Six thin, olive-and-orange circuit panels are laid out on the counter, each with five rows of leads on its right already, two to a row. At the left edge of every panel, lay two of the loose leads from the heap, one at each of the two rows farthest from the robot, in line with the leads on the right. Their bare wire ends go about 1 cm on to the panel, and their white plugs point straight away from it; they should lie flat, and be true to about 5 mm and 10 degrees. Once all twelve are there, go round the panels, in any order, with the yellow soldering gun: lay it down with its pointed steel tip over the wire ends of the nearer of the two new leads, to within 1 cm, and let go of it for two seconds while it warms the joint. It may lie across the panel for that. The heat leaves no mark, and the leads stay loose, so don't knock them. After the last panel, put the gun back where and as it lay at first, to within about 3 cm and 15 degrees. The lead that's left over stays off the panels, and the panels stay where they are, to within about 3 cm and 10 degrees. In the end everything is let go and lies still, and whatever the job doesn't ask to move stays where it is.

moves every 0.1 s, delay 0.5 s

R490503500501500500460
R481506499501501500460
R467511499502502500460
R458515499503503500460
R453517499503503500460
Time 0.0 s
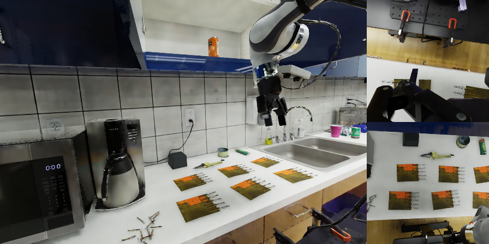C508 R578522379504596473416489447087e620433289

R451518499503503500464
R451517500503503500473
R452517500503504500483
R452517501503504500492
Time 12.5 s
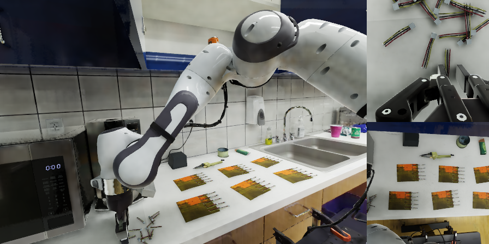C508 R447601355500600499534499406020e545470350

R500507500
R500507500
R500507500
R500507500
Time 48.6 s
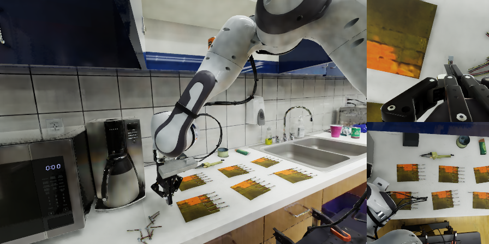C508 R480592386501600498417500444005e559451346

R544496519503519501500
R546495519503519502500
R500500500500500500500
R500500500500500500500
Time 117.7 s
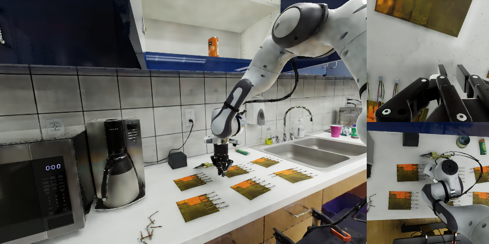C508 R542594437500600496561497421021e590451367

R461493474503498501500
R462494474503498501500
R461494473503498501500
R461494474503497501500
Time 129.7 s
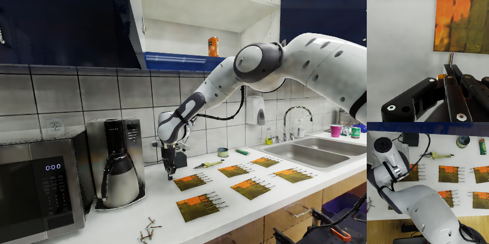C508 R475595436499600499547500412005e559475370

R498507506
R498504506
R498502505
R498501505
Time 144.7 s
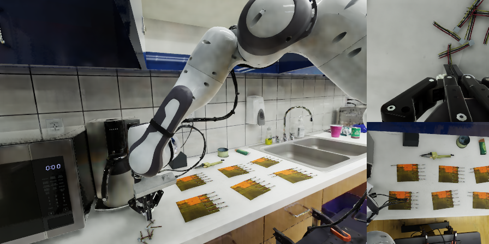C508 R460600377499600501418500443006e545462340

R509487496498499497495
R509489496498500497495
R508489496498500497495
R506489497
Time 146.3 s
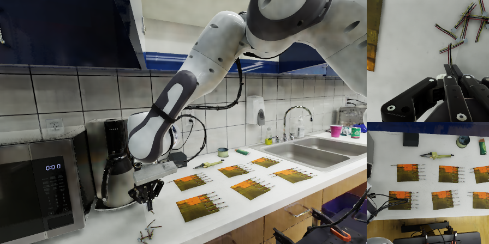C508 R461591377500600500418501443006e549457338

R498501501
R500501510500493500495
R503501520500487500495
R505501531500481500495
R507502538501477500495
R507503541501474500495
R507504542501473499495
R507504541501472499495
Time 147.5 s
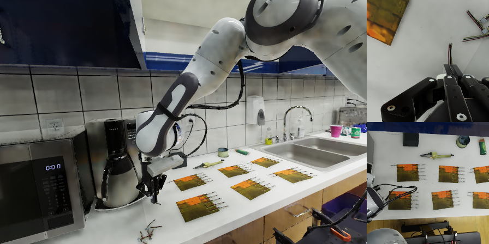C508 R464591386499600499433499426006e551457343

R506504541501472498495
R506504541502472498495
R506504541502472498495
R506505541501472498495
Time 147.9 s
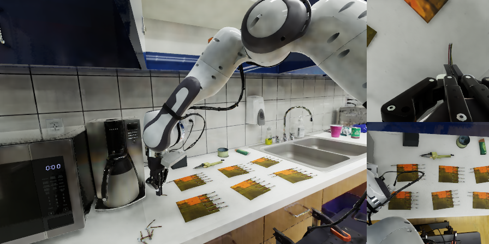C508 R468591399498600499459498409006e553460350

R506505542501472498495
R506507541501472498495
R505509538501475499495
R503510530501480499495
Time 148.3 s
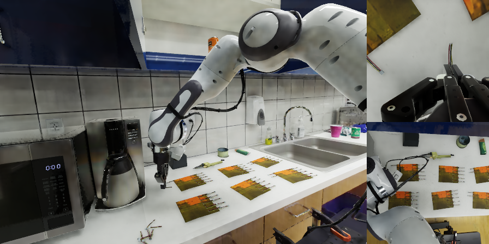C508 R471591411498600499486499401006e555462357

R501513523501483498495
R499514518501485498495
R498514514501486498495
R498513513501488498495
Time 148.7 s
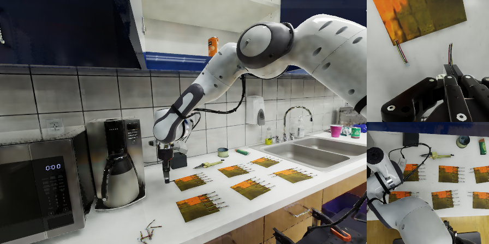C508 R473591421499600499511499401006e557466362

R499511511501491498495
R499511509501494498495
R498512507501496498495
R498512505502497498495
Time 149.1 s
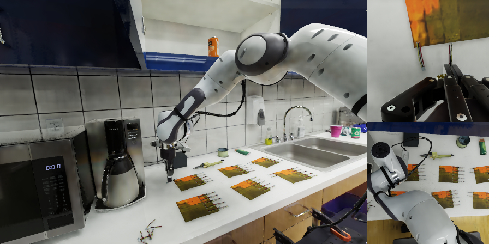C508 R475594429498600499531499405006e559470366

R498512505502497498495
R498509504502498498495
R497506505
R497504505
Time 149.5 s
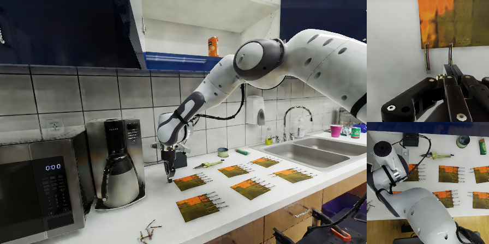C508 R475596431498600498538499408006e558473368

R497503505
R497503504
R498504504
R498504503
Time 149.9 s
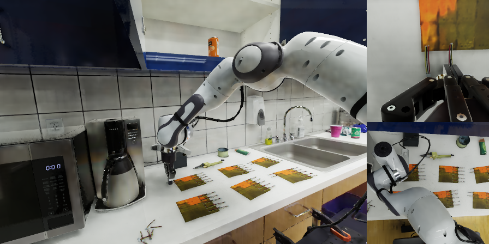C508 R476599431499600498539499408006e558475369

R498503502
R499502501
hold
hold
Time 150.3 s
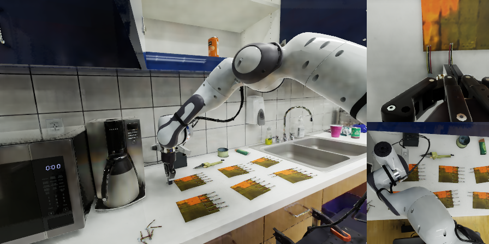C508 R475599432499600499540499408006e558475369

hold
hold
hold
hold
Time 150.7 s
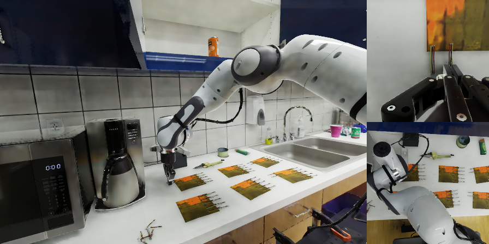C508 R475600433499600500541500409005e557476369

hold
hold
hold
R501499500500500500515
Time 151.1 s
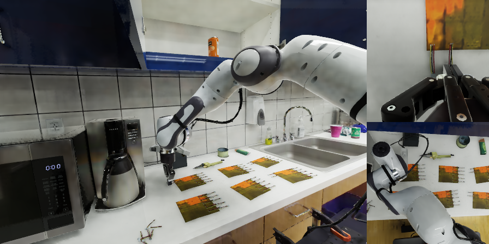C508 R474600433500600500541500409005e557476369

R501499500500500500515
R501499500500500500515
R501499500500500500506
hold
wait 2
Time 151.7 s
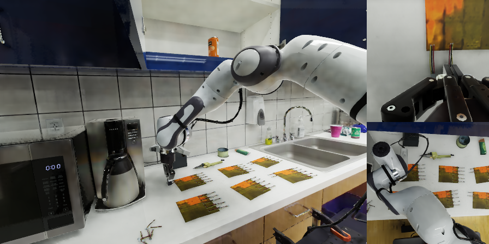C508 R475600433500600500540500409010e557476369

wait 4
R500490497500498500500
R500481495
R501477482500494500500
R502476468499490500500
R504482455499488500500
R506488448499487500500
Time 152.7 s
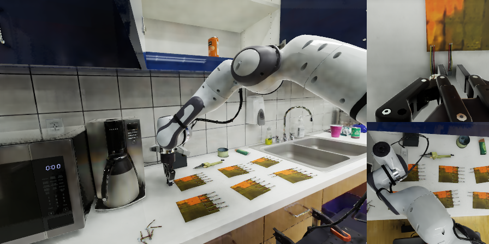C508 R475600433500600500540500408021e557476369

R507494446500486500500
R506497447500486501500
R504499448501486502500
R502499449501486503500
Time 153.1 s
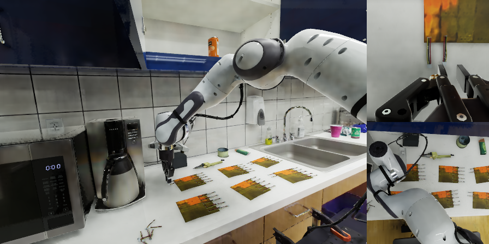C508 R474594429500600500544500410021e558472367

R499498450501486503500
R497498450501486503500
R493497451501486503500
R491497452501486503500
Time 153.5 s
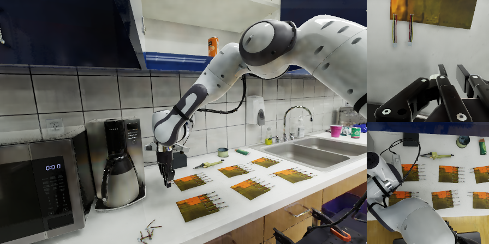C508 R474592414502600499554498416021e559464362

R488498453500486503500
R485498455500486503500
R482498456500485503500
R481498459501486504500
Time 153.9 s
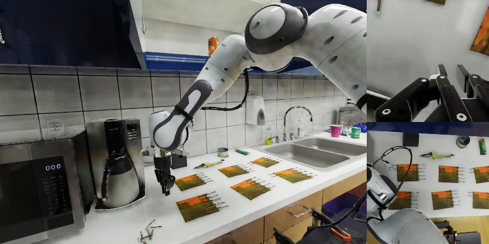C508 R474592401503600499563498422021e560460358

R484499470501489504500
R486499474500491504500
R487499478500492504500
R487499480500492504500
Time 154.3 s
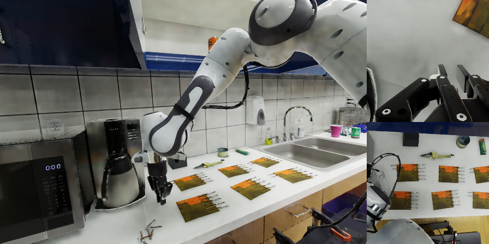C508 R471592387503600499572497430021e559457354

R487499481500492503500
R490499486500494503500
R491500488500494503500
R492500490500495503500
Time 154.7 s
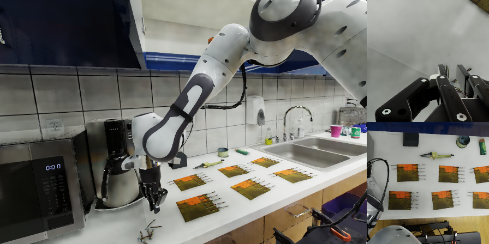C508 R467592375503600500579497439021e556456350

R491500490500495503500
R491500489499495503500
R491500489499495503500
R490500489499495503500
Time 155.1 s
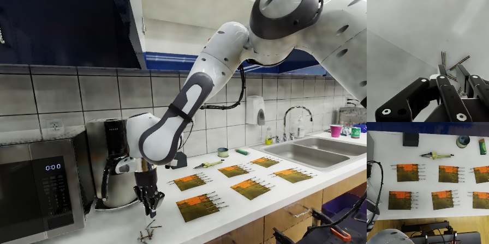C508 R465592370503600500582498442021e555456349

R492501491499496503500
R493501494499496503500
R494501496500497503500
R494501497500497503500
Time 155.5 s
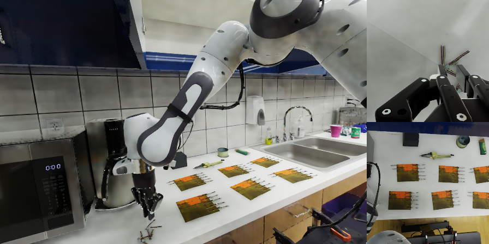C508 R464592368503600500583498445021e555456348

R494501497499497503500
R494501497499498503500
R495501497499498503500
R497502498
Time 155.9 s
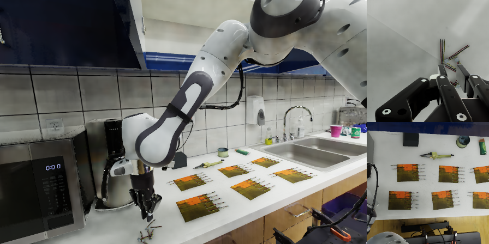C508 R463592366503600500584498446021e555456348

R499502499
R500502501
hold
hold
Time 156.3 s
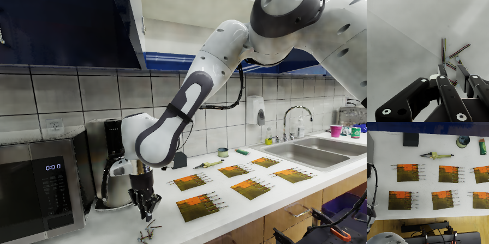C508 R462591366502600500585499447021e555456348

hold
hold
hold
hold
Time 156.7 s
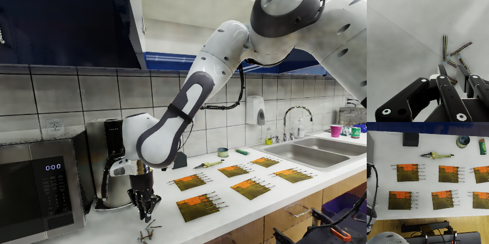C508 R462591365500600500586500448021e555456348

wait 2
R504506509
R508511515
R509512518500499500500
R510514519
R509513516
R508511514
R506508509
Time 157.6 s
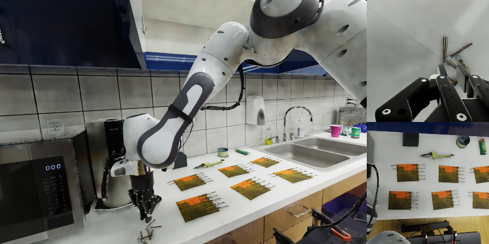C508 R462592366500600499586500448021e555457349

R504507507501498500500
R504508506
R504508506
R503508505
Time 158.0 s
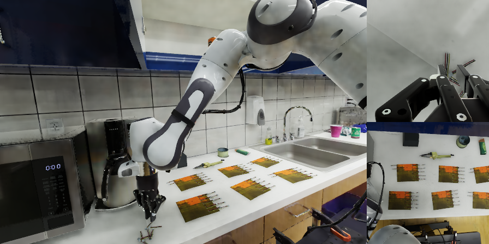C508 R464596371500600499586500449021e555459352

R503508504
R502507504
R501507503
R501505504
